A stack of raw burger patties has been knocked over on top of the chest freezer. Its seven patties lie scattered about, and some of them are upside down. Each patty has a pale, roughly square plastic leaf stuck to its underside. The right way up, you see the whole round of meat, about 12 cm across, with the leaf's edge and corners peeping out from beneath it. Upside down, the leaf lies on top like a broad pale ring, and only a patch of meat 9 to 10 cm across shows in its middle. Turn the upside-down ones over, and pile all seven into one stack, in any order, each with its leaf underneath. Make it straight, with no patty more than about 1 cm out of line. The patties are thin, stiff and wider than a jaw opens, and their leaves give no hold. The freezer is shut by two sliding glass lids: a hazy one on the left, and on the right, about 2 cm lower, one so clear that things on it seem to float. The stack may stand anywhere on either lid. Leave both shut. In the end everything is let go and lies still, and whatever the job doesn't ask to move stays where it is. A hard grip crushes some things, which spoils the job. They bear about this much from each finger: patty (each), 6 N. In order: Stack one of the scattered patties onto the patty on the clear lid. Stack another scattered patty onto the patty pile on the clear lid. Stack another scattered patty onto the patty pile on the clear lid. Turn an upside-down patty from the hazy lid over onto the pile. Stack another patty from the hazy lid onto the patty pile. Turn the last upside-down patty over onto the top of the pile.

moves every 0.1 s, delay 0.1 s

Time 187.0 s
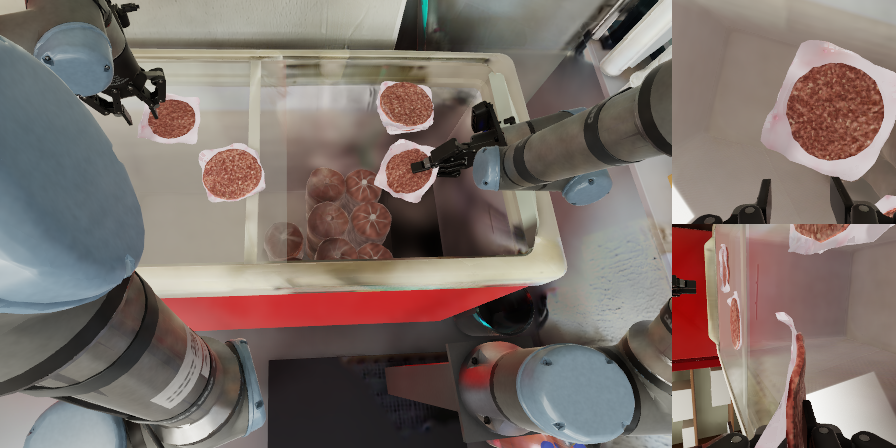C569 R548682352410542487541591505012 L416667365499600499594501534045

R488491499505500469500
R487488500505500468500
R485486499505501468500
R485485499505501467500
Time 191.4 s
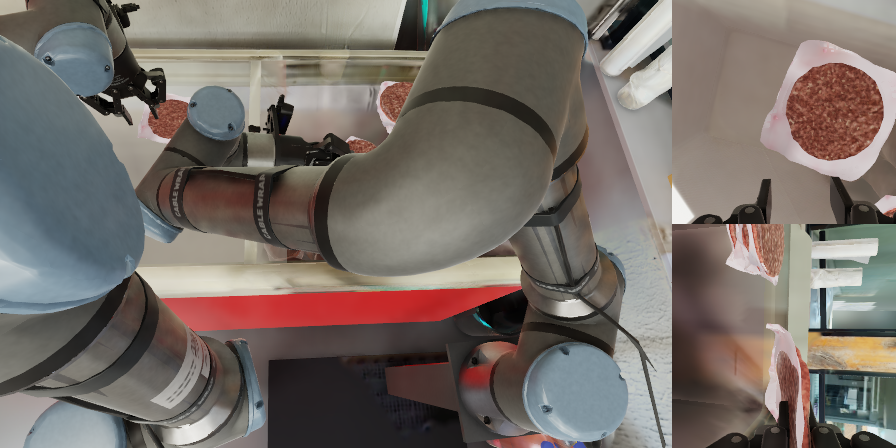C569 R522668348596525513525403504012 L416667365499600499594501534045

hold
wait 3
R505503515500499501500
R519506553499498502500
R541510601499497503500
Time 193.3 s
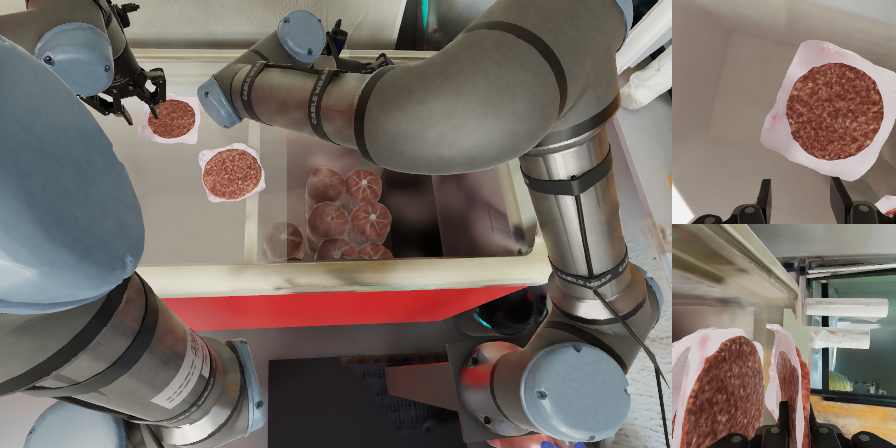C569 R547671398594527518527404505012 L416667365499600499594501534045

hold
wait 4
R500505499500500502500
R500514499499500505500
R500519499499500507500
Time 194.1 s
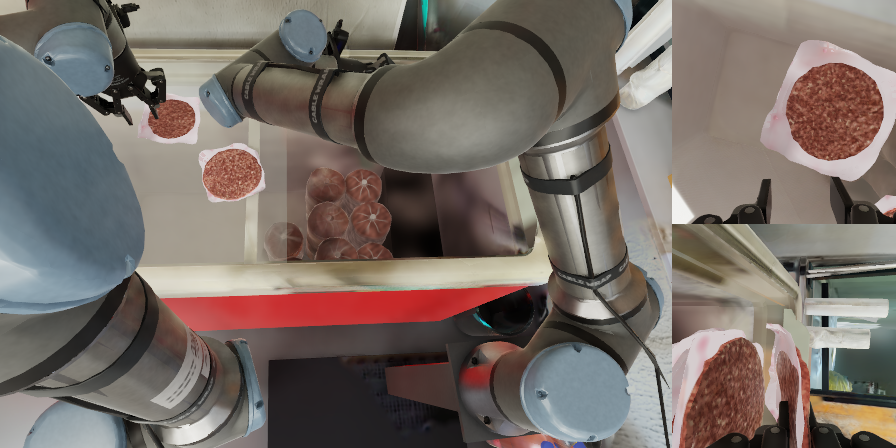C569 R547672398594528518527404506012 L416667365499600499594501534045

R500516499499500506500
R500511500500500505500
R500506500
R501502500
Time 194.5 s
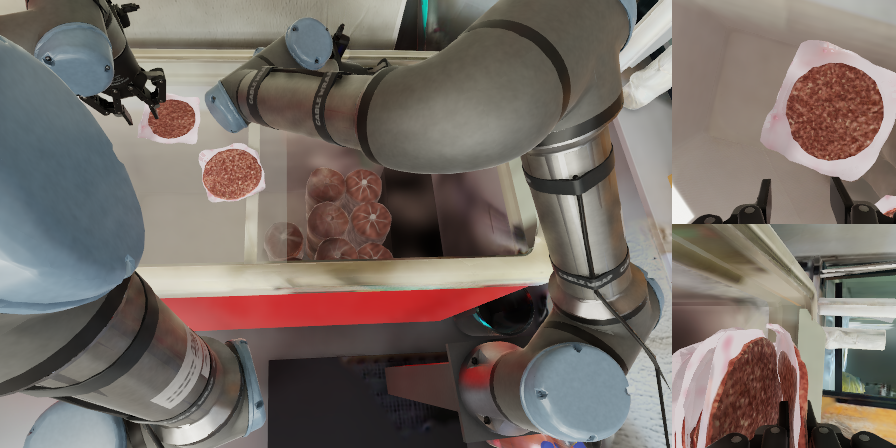C569 R547676398593533517532405506012 L416667365499600499594501534045

hold
hold
hold
R501496500500500500514
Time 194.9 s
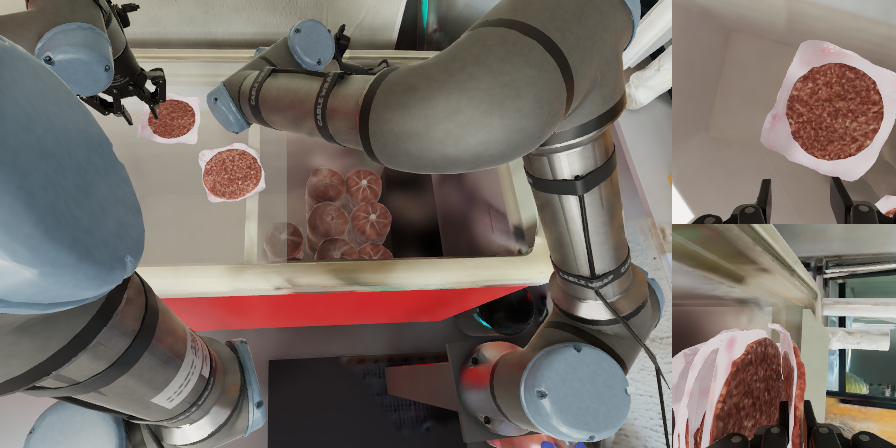C569 R547676398593533518533406506012 L416667365499600499594501534045

R503493501500500500514
R501499501498500508514
R500506500496500516514
R493508499496500519500
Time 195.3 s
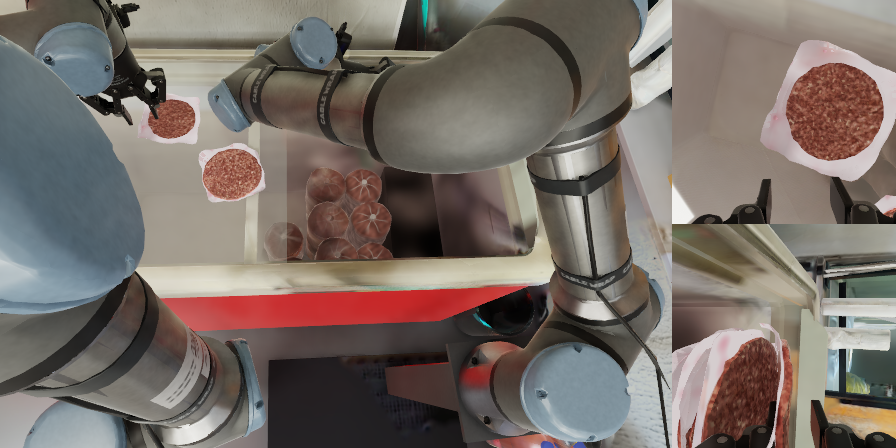C569 R548675398591537517536407507026 L416667365499600499594501534045

R487508498496500518500
R481506497497500516500
R478504496497500514500
R476503495498500513500
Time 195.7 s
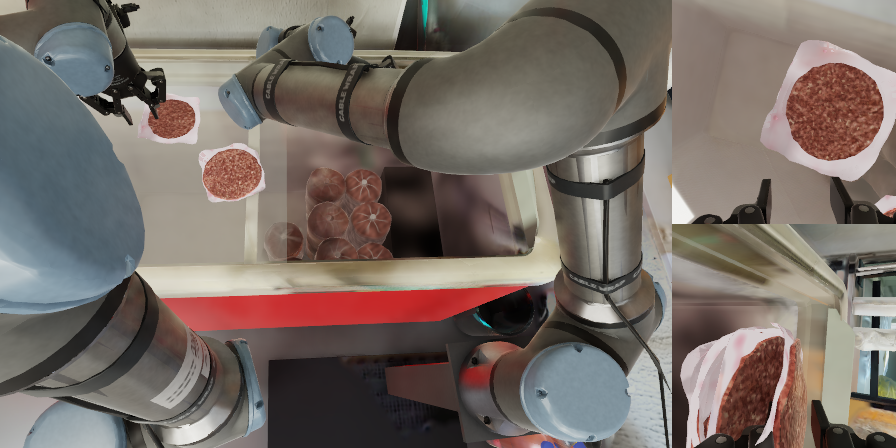C569 R545677397585551516550414509026 L416667365499600499594501534045

R479502496498499511500
R478501496498499509500
R478501496498499508500
R477501495498500508500
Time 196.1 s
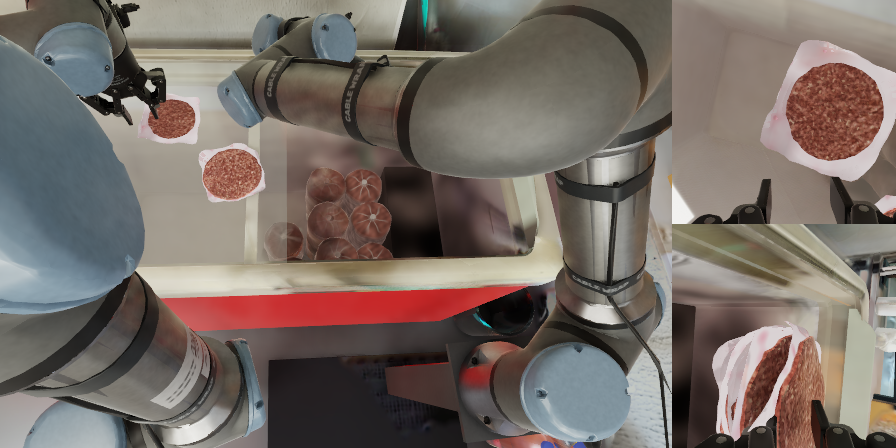C569 R540678396580558515557419511026 L416667365499600499594501534045

R479501496499500506500
R478493496499500506500
R477487496499500505500
R478466497499500505500
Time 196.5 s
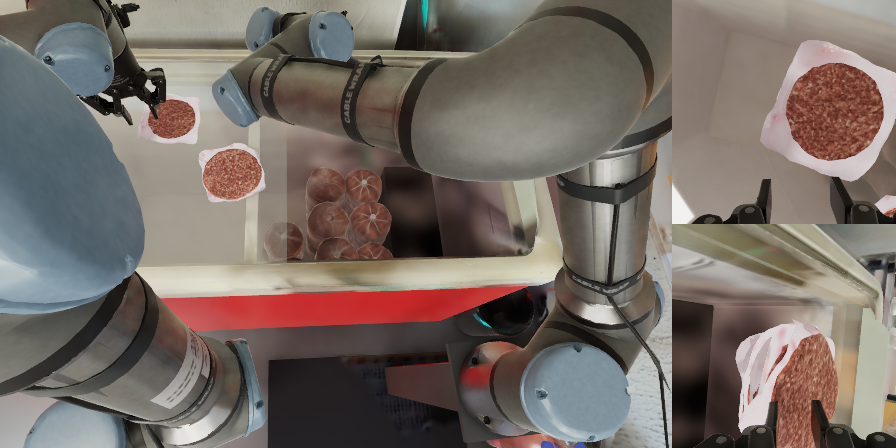C569 R535677395576563514562422512026 L416667365499600499594501534045

R478447496499500506500
R483445497498500512500
R487449498497500519500
R490457498495500524500
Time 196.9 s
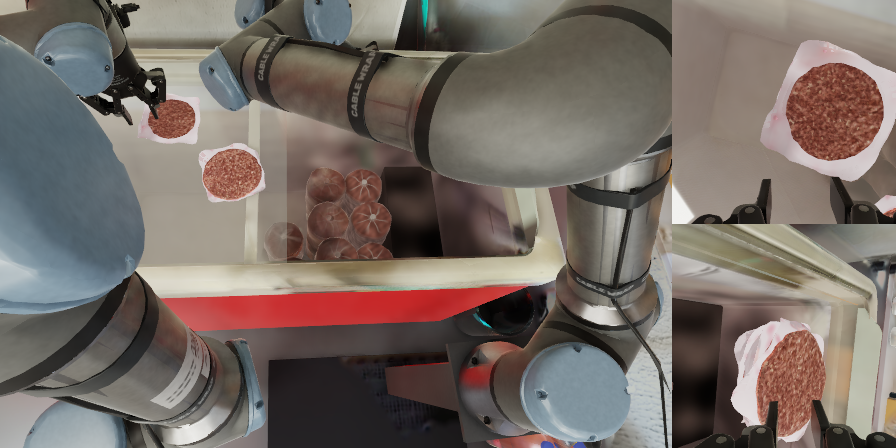C569 R530665394570570513569429513026 L416667365499600499594501534045

R493463500495500528500
R495467499494499529500
R495469499494499530500
R495469499494499531500
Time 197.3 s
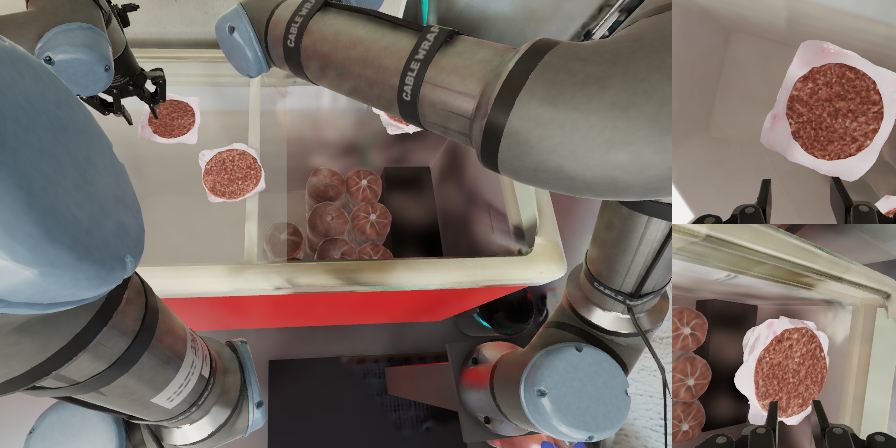C569 R529657394554584510582445515026 L416667365499600499594501534045

R495469499494500531500
R495469500494500531500
R495469500494500531500
R495469500494500531500
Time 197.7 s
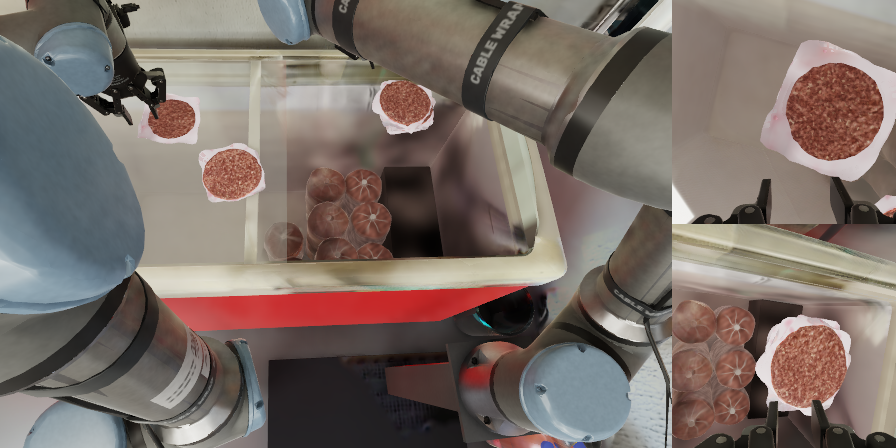C569 R528650394530595505594469518026 L416667365499600499594501534045

R495469499494500531500
R496476499496500524500
R497484500497500516500
R498491500499500509500
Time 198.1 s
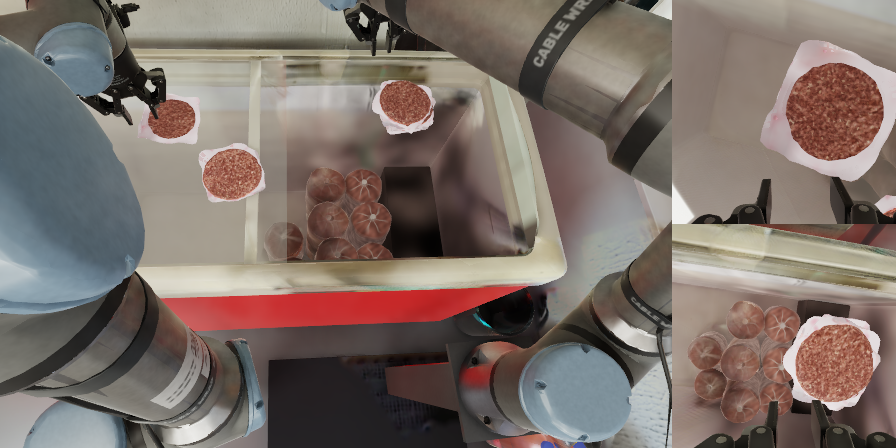C569 R527643394507600501598493518026 L416667365499600499594501534045

R499496500499500504500
hold
hold
hold
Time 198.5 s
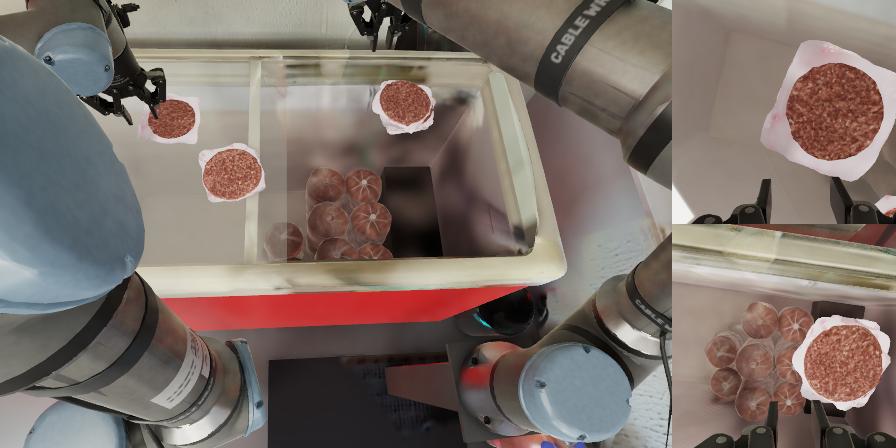C569 R526642394504600500598496518026 L416667365499600499594501534045

hold
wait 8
R496503500500500502500
R486513500499500505500
R470528500497500511500
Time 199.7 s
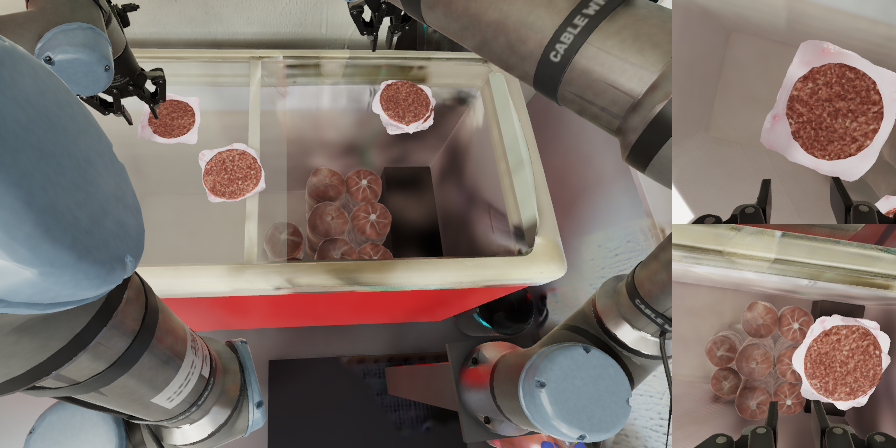C569 R526642394503600500598497518026 L416667365499600499594501534045

R453545499495499518500
R435560497493499524500
R422570494492498530500
R414576488490497535500
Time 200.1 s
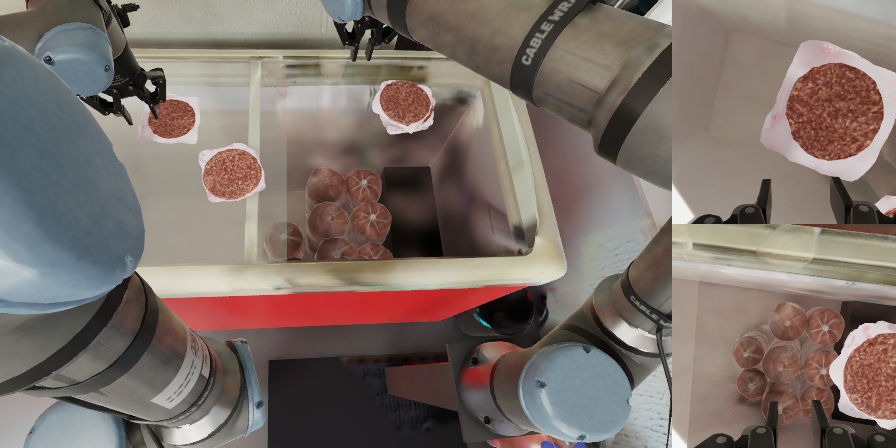C569 R513654394488599496597513519026 L416667365499600499594501534045

R410576482489496539500
R412571474489495542500
R419563467489494543500
R429553460489493543500
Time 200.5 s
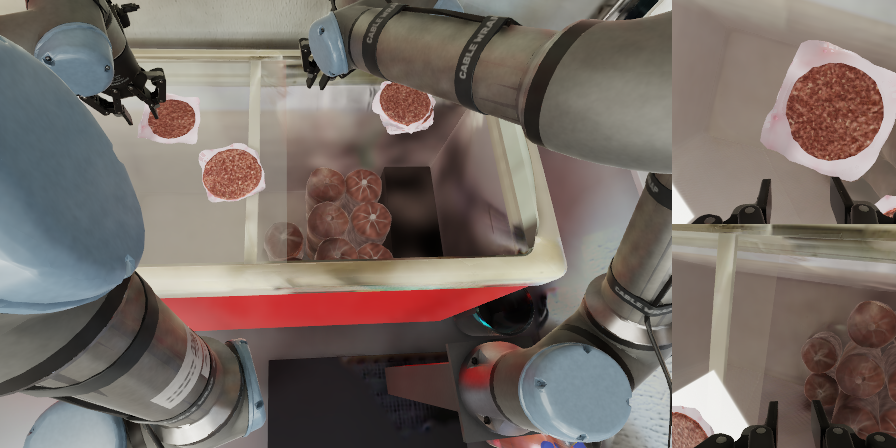C569 R491672389456589487587545519026 L416667365499600499594501534045

R441542455490492541500
R454532453491491538500
R467523454492491533500
R478515460494492527500
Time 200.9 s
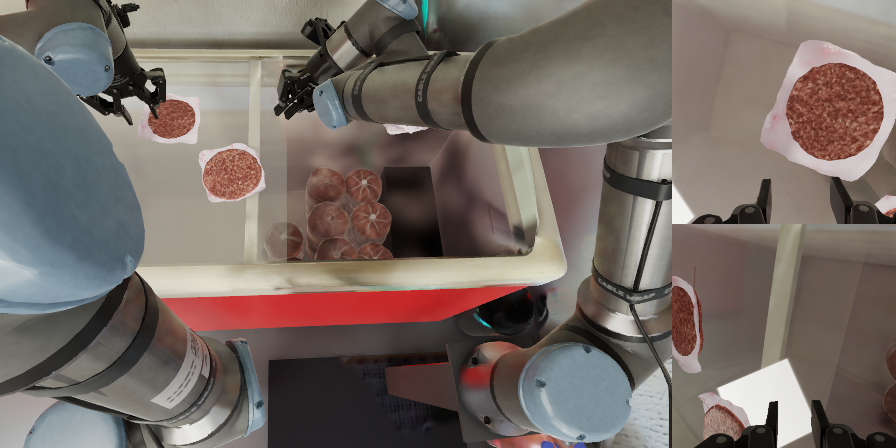C569 R477682379431568477566573519026 L416667365499600499594501534045

R487509469495494520500
R494505479497496513500
R498503488498498507500
R500501494499499504500
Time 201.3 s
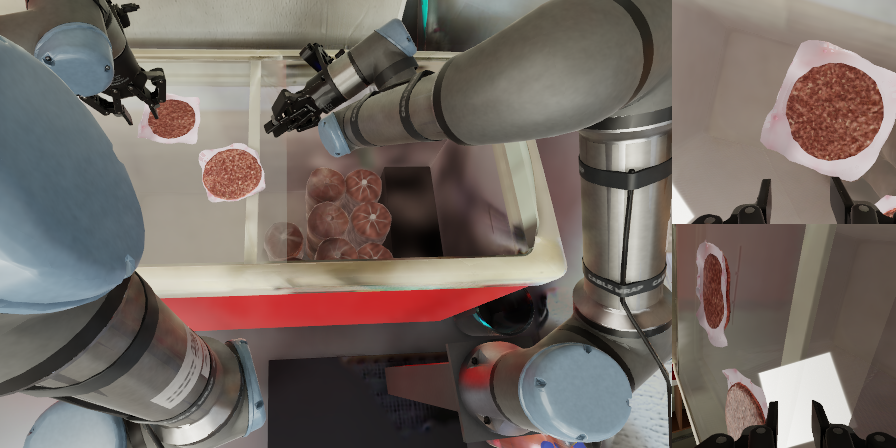C569 R473685372422556471552583519026 L416667365499600499594501534045

R500501497
hold
hold
L500500499
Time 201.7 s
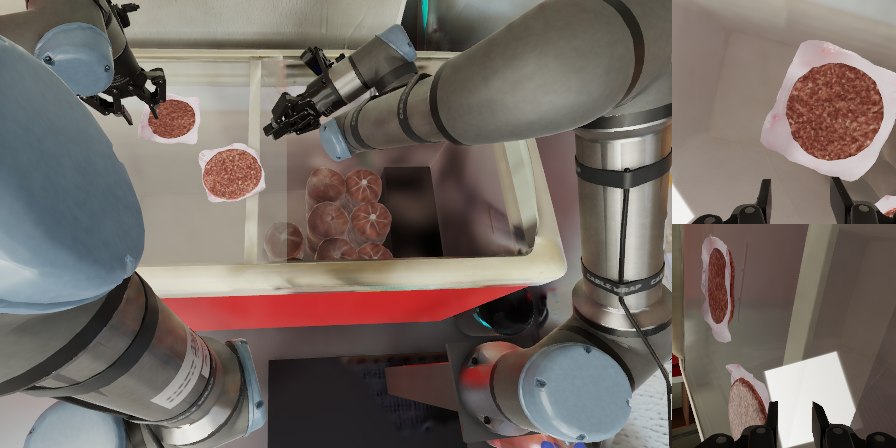C569 R473685371422554470551584519026 L416667365499600499594501534045

L502500498500504500500
L504500496500508500500
L507501494500514500500
L510501492500520500500
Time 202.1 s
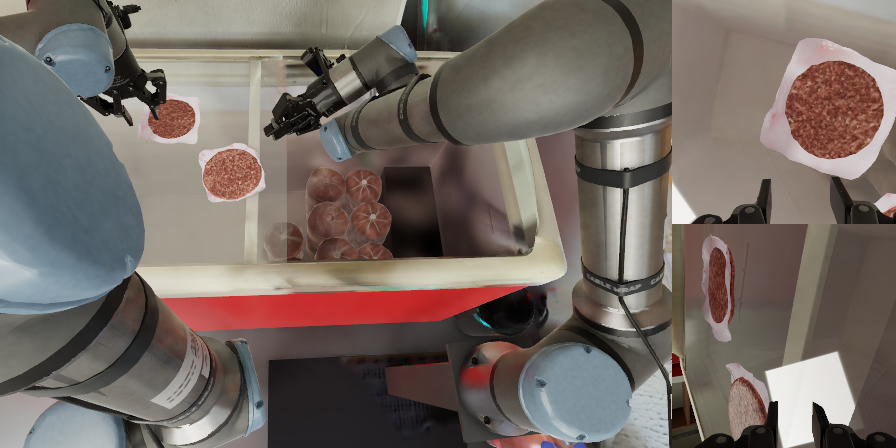C569 R473685371421554470551584519026 L417667365499600499595501530045

L513501490500525500500
L515501488500531500500
L518502486500535500500
L519502484500539500500
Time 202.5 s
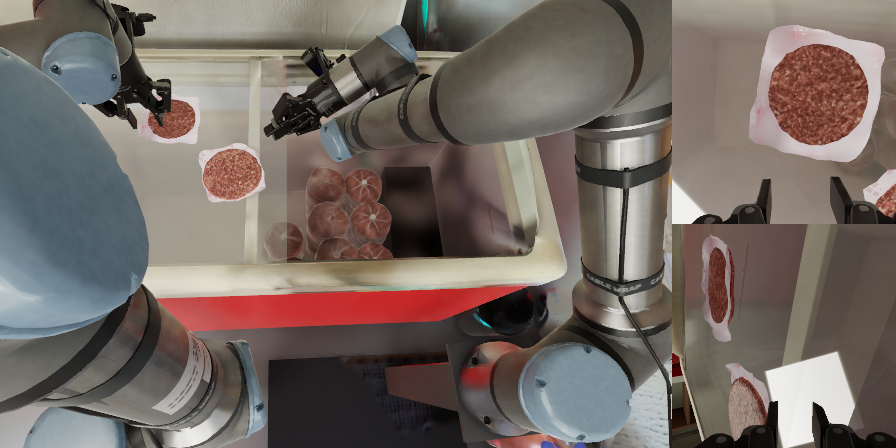C569 R473685371421554470551584519026 L420668362499600499600501509045

L521503482500542499500
L522503480500545499500
L523504479500547499500
L523504479500548499500
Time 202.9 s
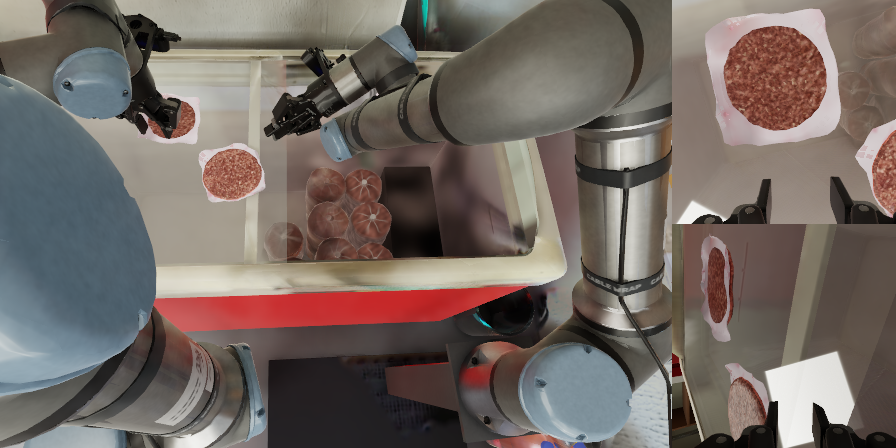C569 R473685371422554470551584519026 L425669358499600499596501474045

L523504478500549500500
L523504478500549500500
L522505478500548500500
L521505478500547500500
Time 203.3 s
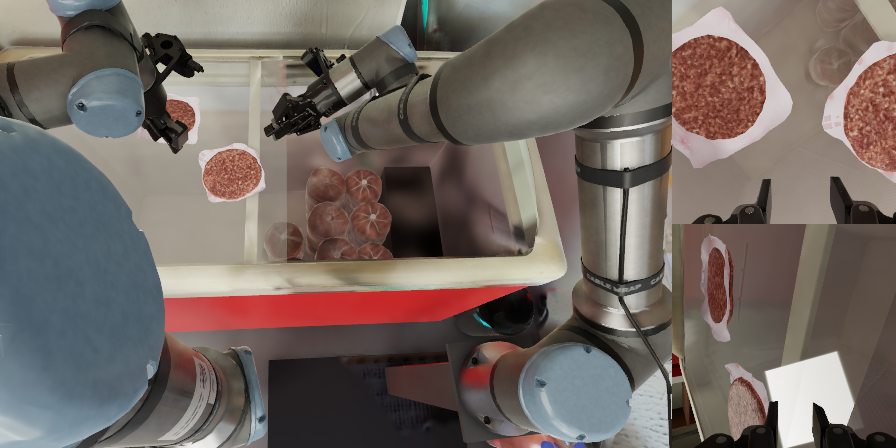C569 R473685371422554470551584519026 L430670352499600499578500437045

L520505479500544499500
L518504480500541499500
L516504482501538499500
L515503484501533499500
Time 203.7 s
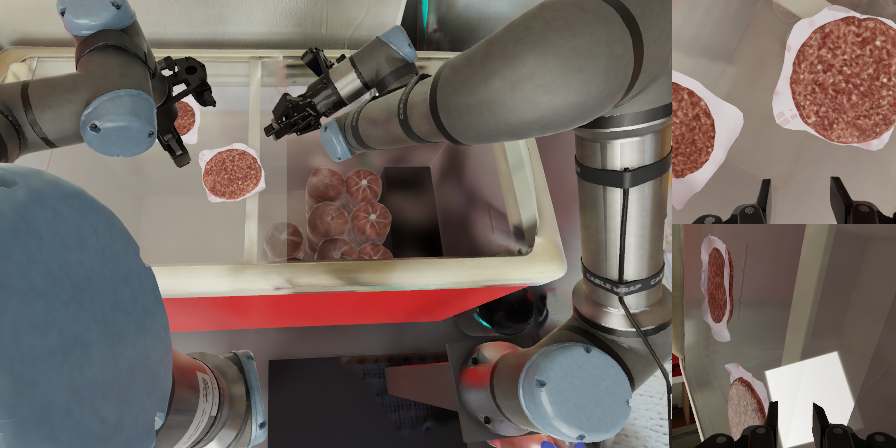C569 R473685371422554470551584519026 L435671347500600499551499414045

L513503487501529500500
L510502489501523500500
L508501492500517500500
L505500495500511500500
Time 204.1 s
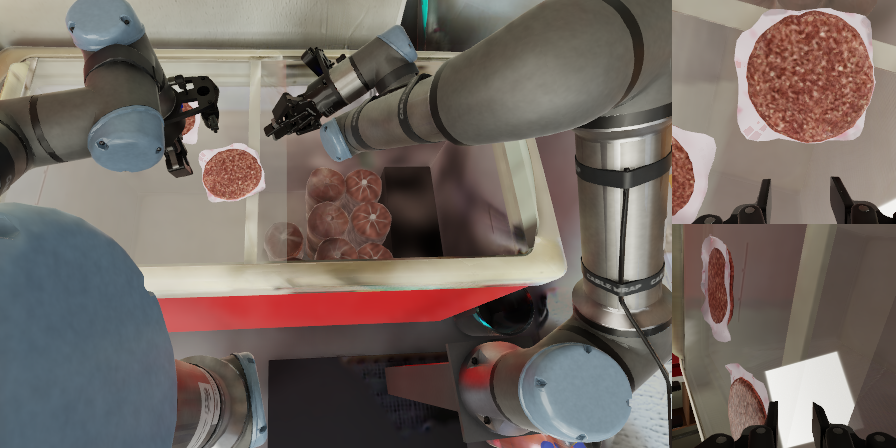C569 R473685371422554470551584519026 L437672344500600500530500404045

L503500497500506500500
L502500499500503500500
L501500499
hold
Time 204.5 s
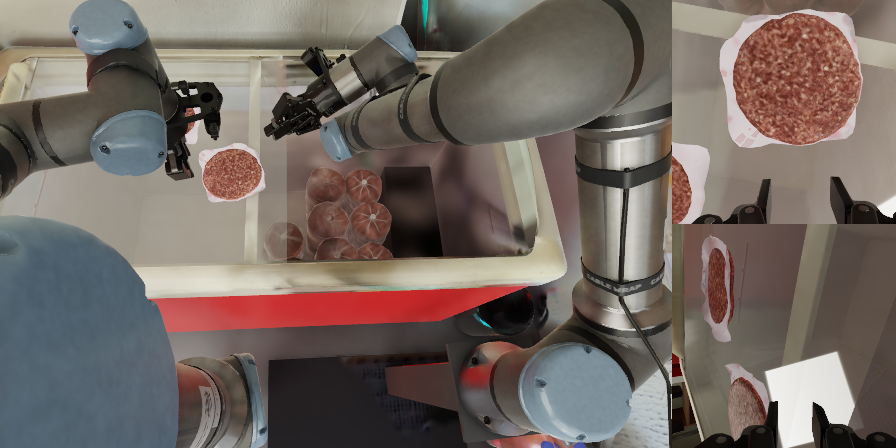C569 R473685371421554470551584519026 L438672343500600500525500403045

hold
hold
L499512502500502500500
L497537504500506500500
L496549505500508500500
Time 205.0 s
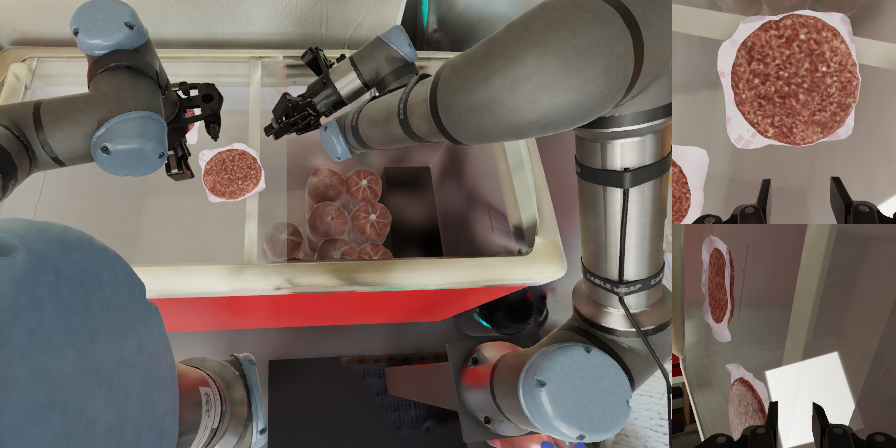C569 R473685371421554470551584519026 L438673344500600500523500403045

L497545504500507500500
L497532503500505500500
L498519501500503500500
L498510501
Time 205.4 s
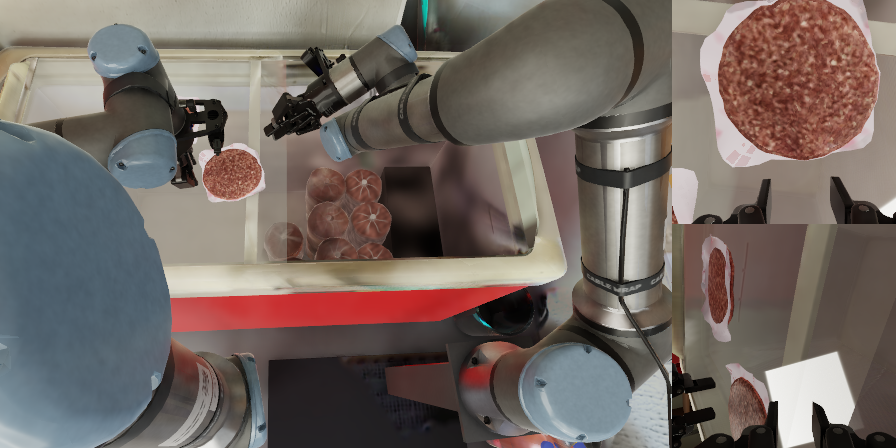C569 R473685371421554470551584519026 L438683345500600500518500402045

L499506500
L499503500
L499502500
hold
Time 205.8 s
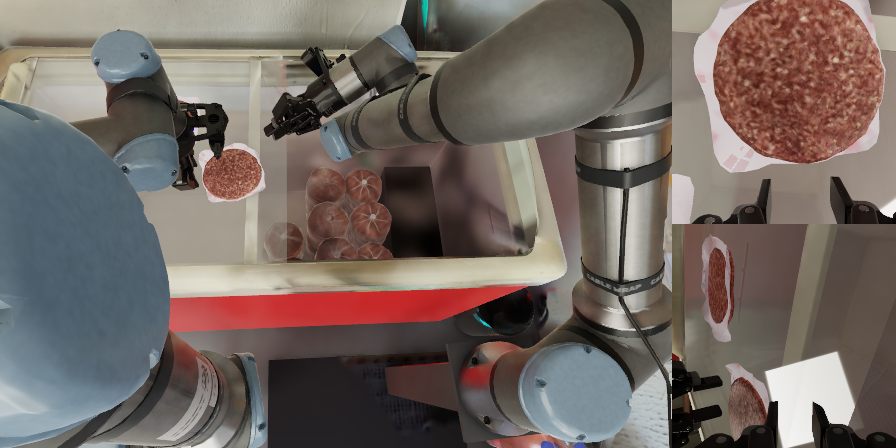C569 R473685371421554470551584519026 L438685345500600500517500401045

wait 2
L500500500
L501501500
L502503500
L503504501
L504505501
L506505501
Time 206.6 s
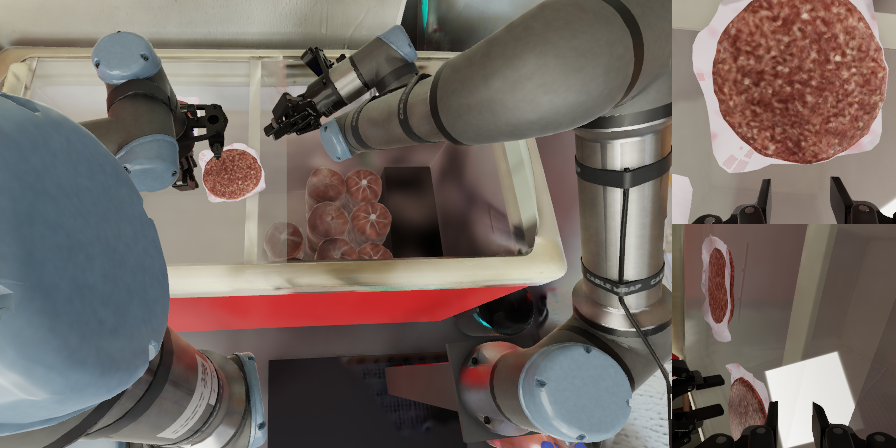C569 R473685371421554470551584519026 L438685345500600500517500401045

L506504501
L507503501
L507503501
L507502501
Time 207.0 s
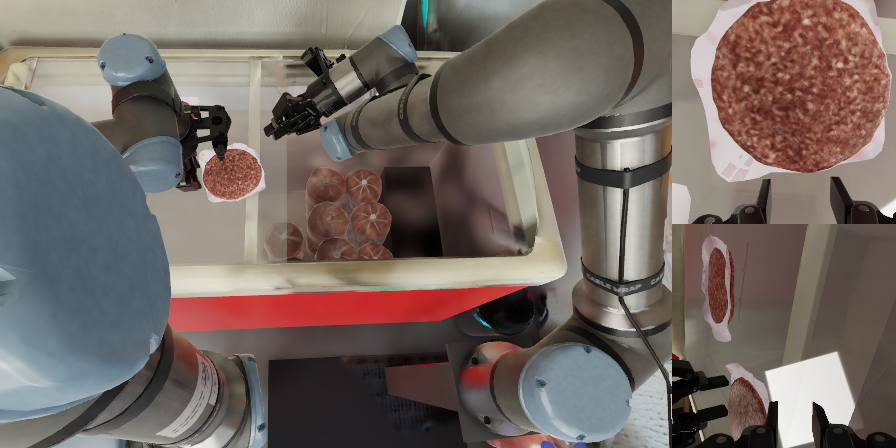C569 R473685371421554470551584519026 L439686345500600500517500401045

L507501501
L506501501
L507500502
L507500502
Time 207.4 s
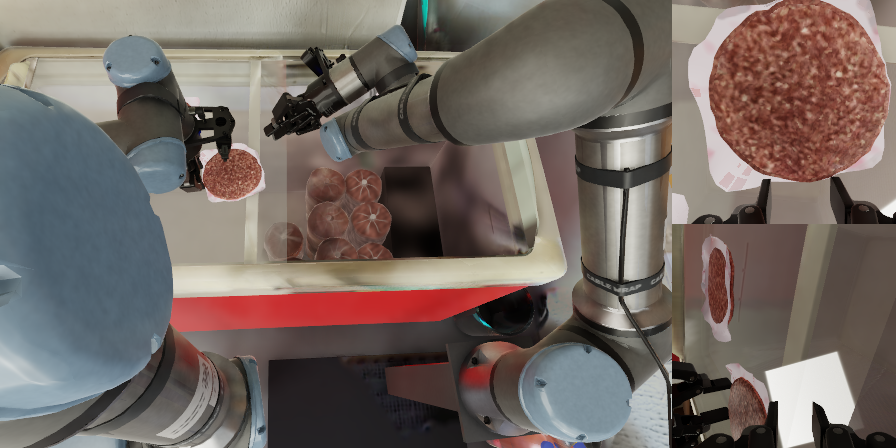C569 R473685371421554470551584519026 L440687345500600500517500401045

L508499502
L508499502
L510499502
L511499502
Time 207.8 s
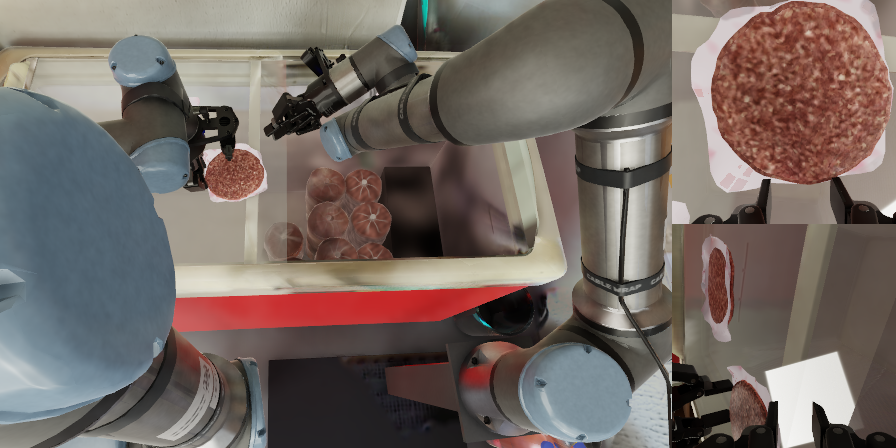C569 R473685371421554470551584519026 L442687345500600500517500401045

L512500502
L514500503
L515500503
L516499503
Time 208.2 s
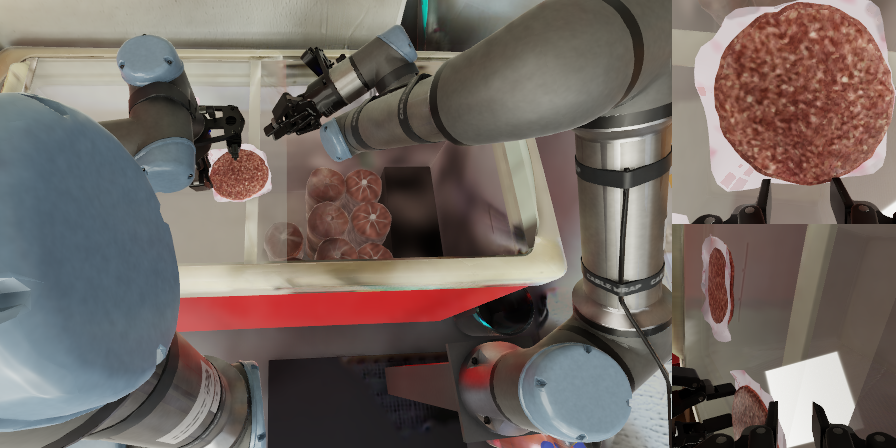C569 R473685371421554470551584519026 L445687346500600500517500401045

L513499503
L513499503
L512499502
L512500502
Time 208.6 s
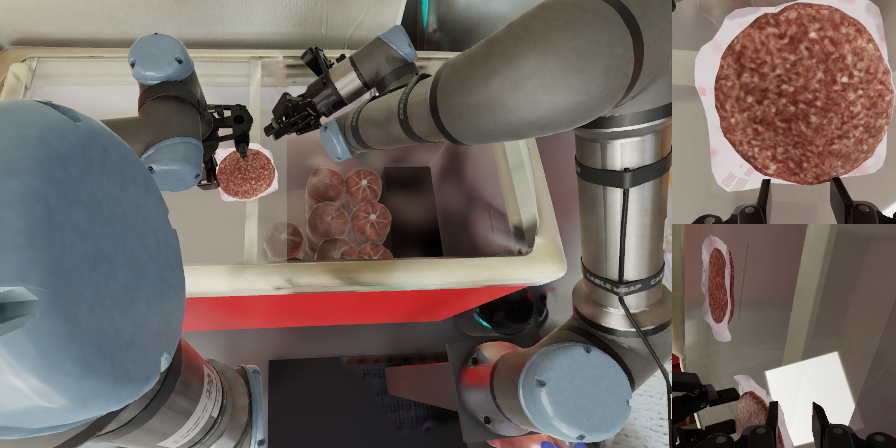C569 R473685371421554470551584519026 L448687346500600500517500401045

L510500502
L510500502
L509499502
L509499502
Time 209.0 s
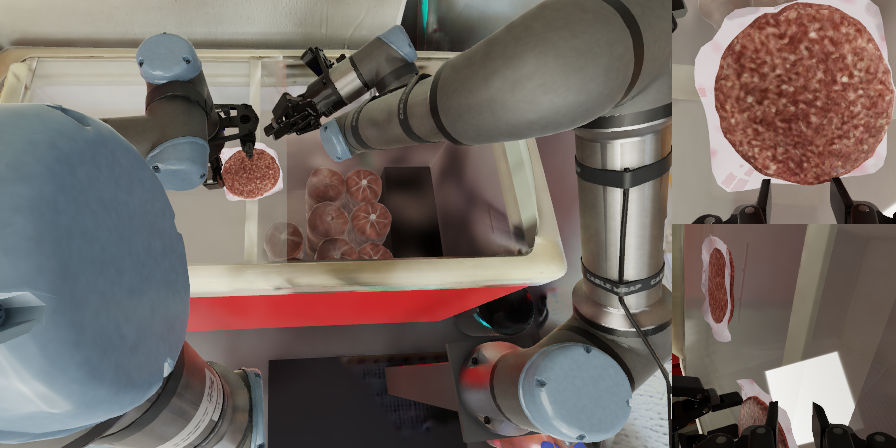C569 R473685371421554470551584519026 L450687347500600500517500401045

L508499502
L508500502
L507500501
L506500501
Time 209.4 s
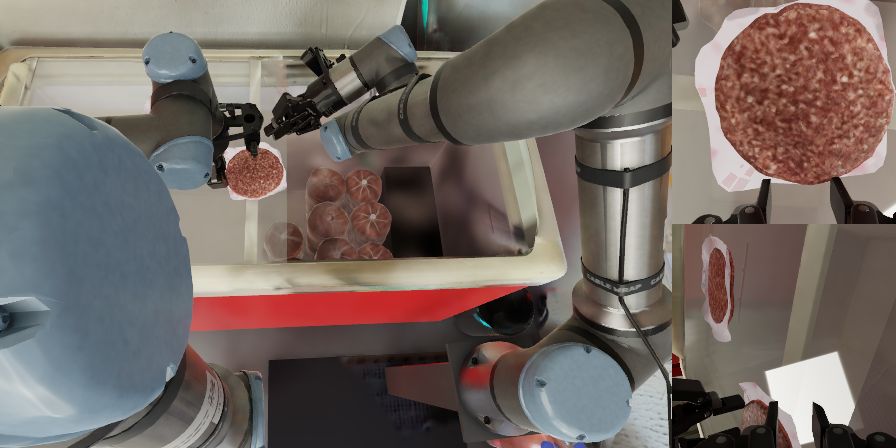C569 R473685371421554470551584519026 L452687347500600500517500401045

L506500501
L506499501
L506499501
L505499501
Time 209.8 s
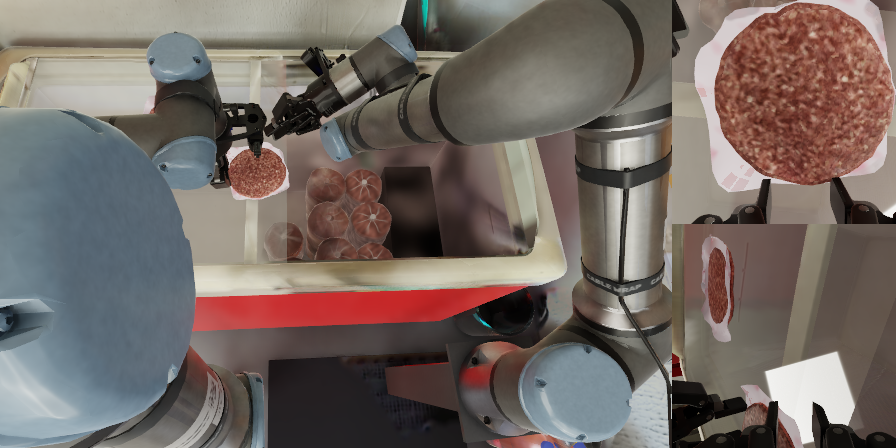C569 R473685371421554470551584519026 L453687347500600500517500401045

L505499501
L505500501
L505500501
L505500501
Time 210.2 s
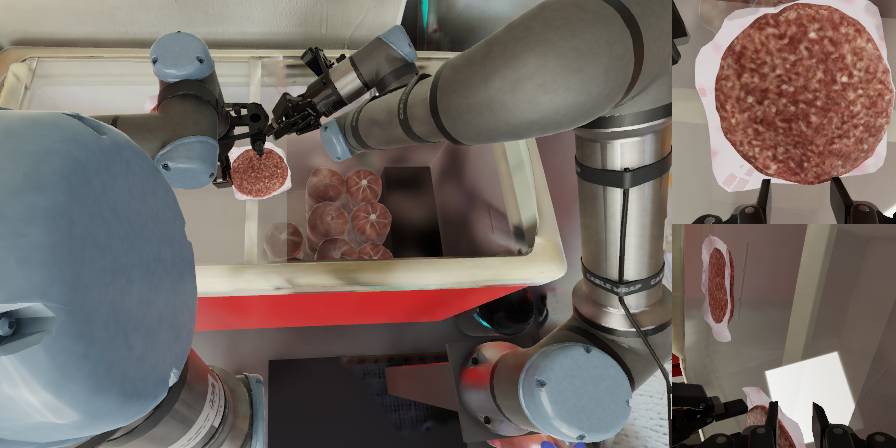C569 R473685371421554470551584519026 L454687347500600500517500401045

L505500501
L503499501
L501499500
hold
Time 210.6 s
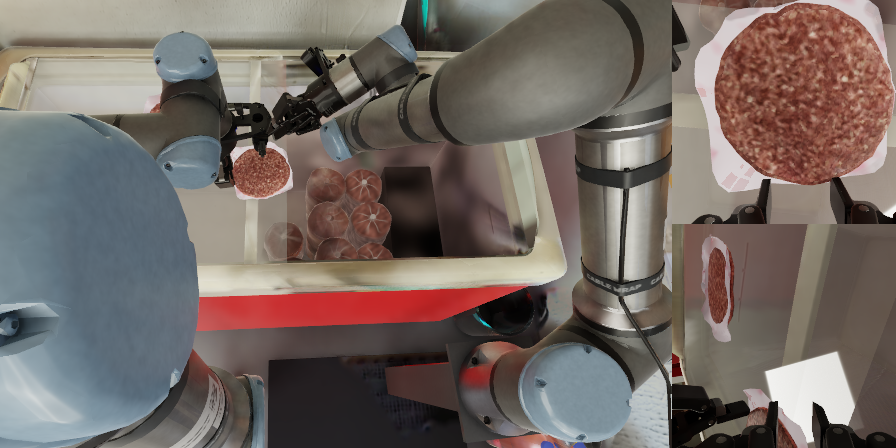C569 R473685371421554470551584519026 L455687348500600500517500401045

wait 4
R505500496
R509500492
R513500488500499500500
R516500486
R516500485501498500500
